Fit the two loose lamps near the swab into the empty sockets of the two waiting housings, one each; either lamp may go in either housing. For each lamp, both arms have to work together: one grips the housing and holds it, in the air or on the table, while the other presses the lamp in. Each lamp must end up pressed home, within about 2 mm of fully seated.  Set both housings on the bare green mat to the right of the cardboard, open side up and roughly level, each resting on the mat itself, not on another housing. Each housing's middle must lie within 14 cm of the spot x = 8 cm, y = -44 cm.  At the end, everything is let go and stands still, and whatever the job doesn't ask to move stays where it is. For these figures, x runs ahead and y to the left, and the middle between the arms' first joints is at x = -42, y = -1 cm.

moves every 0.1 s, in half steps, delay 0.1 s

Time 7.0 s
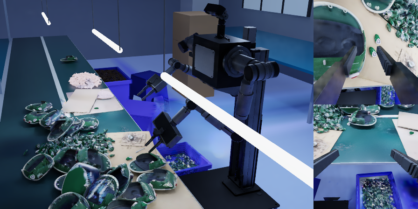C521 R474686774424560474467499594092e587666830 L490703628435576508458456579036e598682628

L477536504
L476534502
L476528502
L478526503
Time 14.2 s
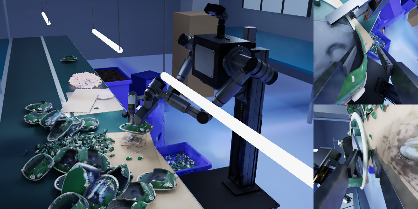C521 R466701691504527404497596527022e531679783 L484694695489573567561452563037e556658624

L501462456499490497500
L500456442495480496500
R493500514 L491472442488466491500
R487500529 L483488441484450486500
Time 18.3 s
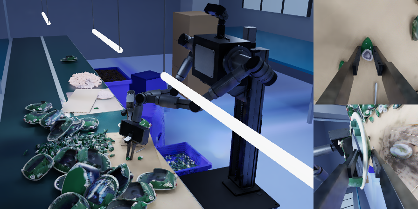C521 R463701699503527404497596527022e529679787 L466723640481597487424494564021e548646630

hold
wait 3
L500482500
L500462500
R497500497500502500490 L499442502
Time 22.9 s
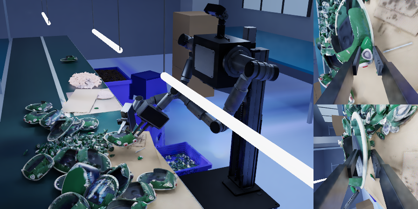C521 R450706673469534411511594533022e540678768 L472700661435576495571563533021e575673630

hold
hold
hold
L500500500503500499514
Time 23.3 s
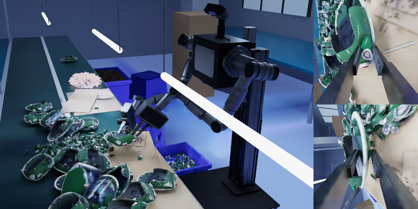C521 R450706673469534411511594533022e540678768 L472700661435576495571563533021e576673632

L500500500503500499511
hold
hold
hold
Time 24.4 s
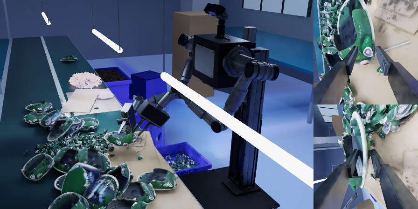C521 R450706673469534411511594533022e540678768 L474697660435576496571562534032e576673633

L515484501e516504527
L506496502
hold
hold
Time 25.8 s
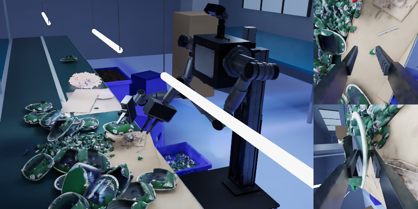C521 R445704705460533415513594531022e545682782 L486691648446584499572546551032e578672640

R482500615500510500490 L521502435524480481500e472488473
R484498615500510500490 L521502435522480480500e468488465
R484500615500510500490 L523502432521480482500
R484500615500510500490 L522502434522478480500
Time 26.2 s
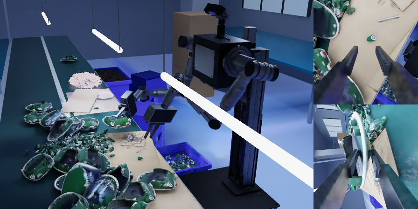C521 R441704729454533418515594529022e547683793 L491692635459591508569525568032e572669636

R484498615500510500490 L522502434522478480500
R482498615502510501490 L521500435524480481500
R483500611502510501490 L521502435521480482500
R484498615500512500490 L520502433521478482500
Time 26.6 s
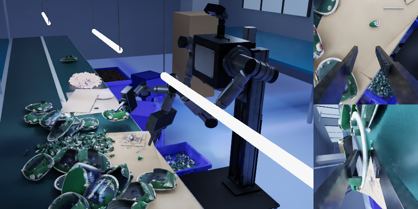C521 R438703750448533421517594529022e547682803 L495693622469594517560506579032e566665631

R484498615500512500490 L520502433524480481500e473478439
R482498615500510500490 L520500433524480481500e475476434
R482498613500510500490 L521500431522480480500
R482498613500510500490 L522500434522480480500
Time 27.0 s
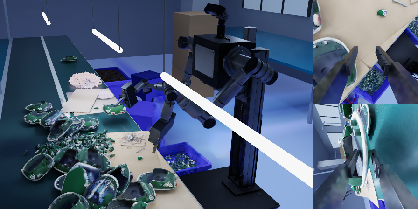C521 R434703778441533426519594527022e546680814 L501694606481593530545481587032e560660618

R483500611500510500490 L521500435521480482500
R485520594500508500490 L518500438519480483500
R487540572 L516500444516482485500
R490550545 L515500452516486486500
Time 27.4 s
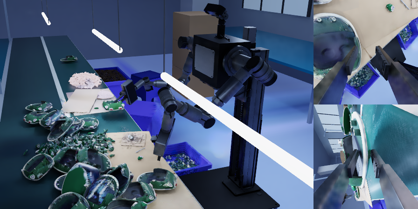C521 R431707799437534430521594526022e542677823 L505695593489590542528462588032e557654605

R492554523 L512498460512488490500
R497544509 L508498471509490493500
R499532504 L506500479508494495500
R497516501 L502500488
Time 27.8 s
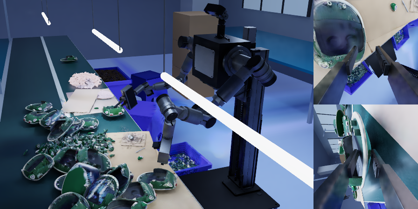C521 R430717803437534430521594526022e538675825 L508695586492587549517452586032e556650597

R497504501 L499498496
hold
hold
hold
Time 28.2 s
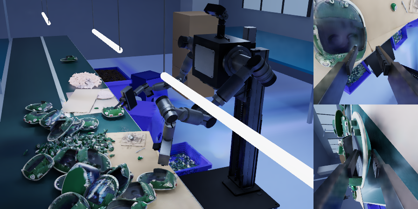C521 R430718804437533430521594526022e537675825 L508695584493586550516451586032e556649595

L497500497497498501500e503502499
L488498485494498504500e507504488
L479494471491498507500e515502469
L469492461488498510500e523502455
L465490462487500512500e528500446
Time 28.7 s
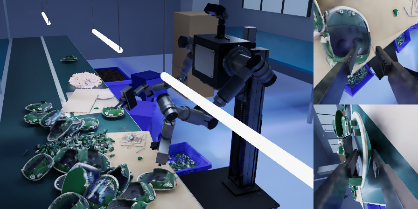C521 R430718804437534430521594526022e537675825 L504693580488588546517456588032e558650591

L467490469490502511500e535498438
L473494482492502510500e540496436
L482500496495504507500e545494434
L495510513e547490434
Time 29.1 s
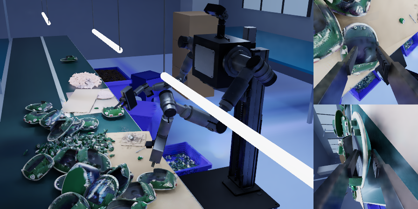C521 R430718804437534430521594526022e537675825 L497692575481590540522464591032e566649578

L508516524505502498500e547486441
L522524533510502491500e543482445
L533530538511500487500e541482451
L539530538511498487500e538484459
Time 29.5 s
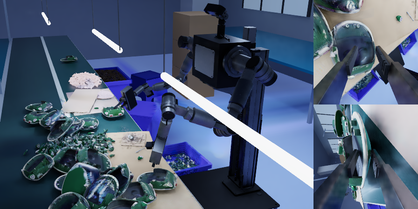C521 R430718804437534430521594526022e537675825 L499696582485588544522460589032e575646566

L542528532509498486500e534486465
L536522524509498488500e524488475
L521512514505498493500e516494486
L507504505e506498496
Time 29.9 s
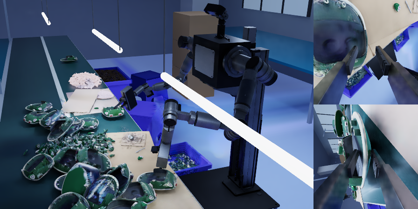C521 R430718804437534430521594526022e537675825 L507701588492586550517452586032e581644559

hold
hold
hold
hold
R500500500500502500514 L499512508499502502500
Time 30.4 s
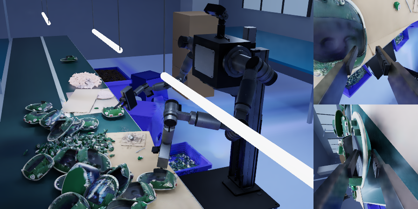C521 R430718804437534430521594526022e537675825 L507701588492586550516452586032e581644559

R500500500500502500508 L497524514
R503500499500500500505 L495534519497504501500
L494540523495506502500
R512494513 L496540524
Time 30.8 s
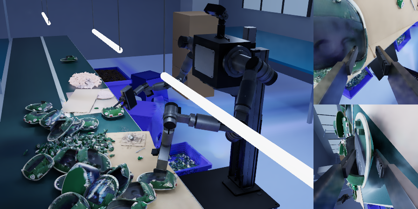C521 R429717804437533430521594526031e538675825 L507706591492587548518453587032e582646560

R524488528 L497536520
R535482538 L498530516
R539480544 L497526514
R537482539 L499514508500500500469
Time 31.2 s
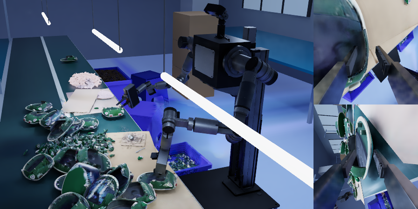C521 R434715810436533430521594525031e541675827 L506713595492587548519454587032e581649563

R531484532 L499504502500500500469
R517492517 L500500500500500500480
R505498504 L500500500500500500493
L500500500500500500495
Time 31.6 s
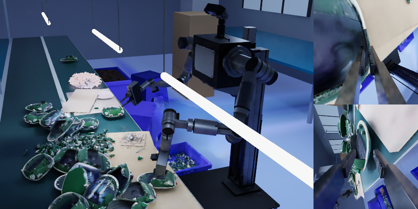C521 R439712815436533430521594525031e545674831 L506715595492587548519454587007e581650563

L500500500500500500495
L500500500500500500495
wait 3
R508484503500500500512 L512490507
R517466506500500500512 L526482516
R527446501500498500505 L529462519
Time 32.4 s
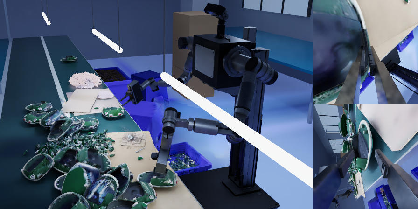C521 R440710816436533430521594526040e547673831 L507713597492587548520454587007e582650563

R536430496500496500500 L530446517
R532444452502484501500 L512442536
R528466410502476501500 L497440556500502500495
R523482391500472500500 L478462579500504500495
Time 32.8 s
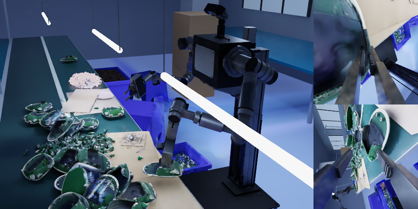C521 R447698809442534426519594527043e552673832 L512703603492588548519454587007e585650561

R517492389500472500500 L464488598502506501495
R514494390500472500500 L460492605
R514492386500472500500 L461492607500504500495
R514492386500472500500 L461494607
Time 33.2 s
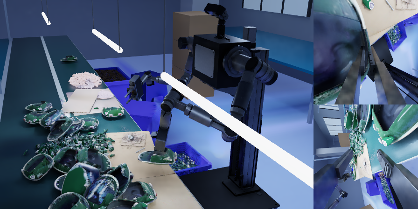C521 R451696785459534415513594531043e547676827 L505699624494587549521454586007e574651570

R514492386500470500500 L459492608502504501495
R514492386500470500500 L460492609
R513492388500472500500 L461492607502504501495
R514492386500472500500 L461492607
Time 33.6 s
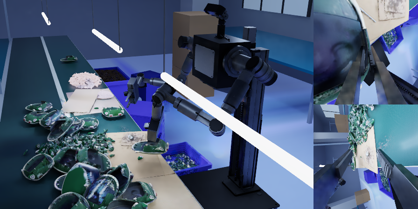C521 R454694761478534409507594533043e538677820 L497698646496587549523453585007e562651583

R514492386500472500500 L461492607500504500495
R513492388500472500500 L460492609500506500495
R514492390500472500500 L462492605
R516492387500470500500 L460490609502504501495
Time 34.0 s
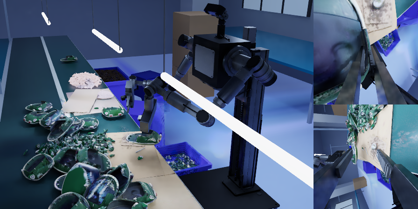C521 R457693737498534406500594534043e527677809 L489697669497587550526453584007e551647600

R516492387500470500500 L460490609
R513496398500478500500 L467490597502504501495
R511502410500484500500 L470490587
R509508435500492500500 L477494562500504500495
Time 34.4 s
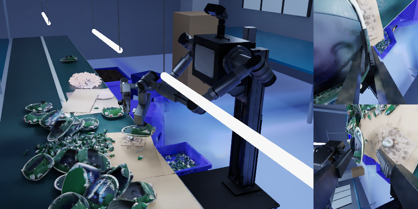C521 R461692715516535407494594534043e517675797 L481696690499587550527452584007e543639617

R508510454 L485494546
R504506478 L492496523
R499502496 L497496508
hold
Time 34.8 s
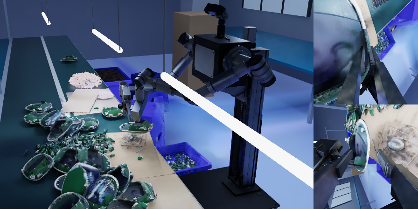C521 R462694707518534408493594534043e516674791 L479696697499587550529452583007e541633625

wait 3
R502506488496500501500
R504514476492500499500
R507520464492502499500
R508520456494502500500
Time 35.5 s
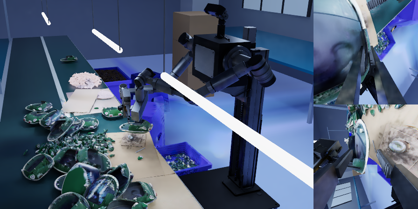C521 R462696704517531407493595531043e516674790 L479696697499587550529452583007e541633625

R509516458
R507512462
R506510466
R506508472
